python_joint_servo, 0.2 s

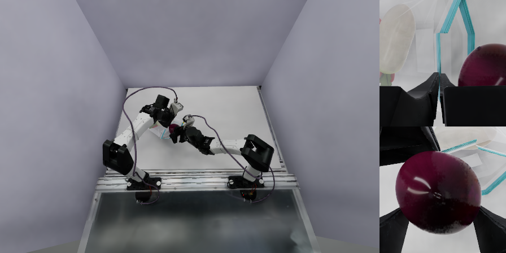R joints 60 97 53 25 15 33, 266 107 149, 67 66 -32, 51 -73 -45, 76. L joints -25 90 78 -50 6 21, 325 153 162, 38 -30 -88, -71 -70 -7, 3. Camera -152 13 951, 50 1 -87, -1 -100 -2
right.servo_j([1.047, 1.685, 0.918, 0.439, 0.263, 0.584])
right.gripper.move(0.076)
left.servo_j([-0.429, 1.564, 1.360, -0.874, 0.107, 0.360])
left.gripper.move(0.003)

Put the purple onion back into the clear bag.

right.servo_j([0.974, 1.544, 0.800, 0.417, 0.228, 0.562])
right.gripper.move(0.055)
left.gripper.move(0.000)
